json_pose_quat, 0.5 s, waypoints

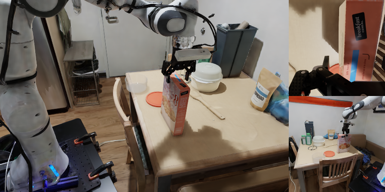R 596 -60 255, -2 0 -100, -96 29 2, 88. Camera 70 -615 688, 44 70 -56, 85 -53 0
{"arm": {"position": [0.596, -0.060, 0.255], "rotation": [0.006, 0.598, -0.802, -0.005], "gripper": 0.088}}

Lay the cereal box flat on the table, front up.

{"arm": {"position": [0.596, -0.056, 0.240], "rotation": [-0.002, 0.591, -0.807, 0.002]}}
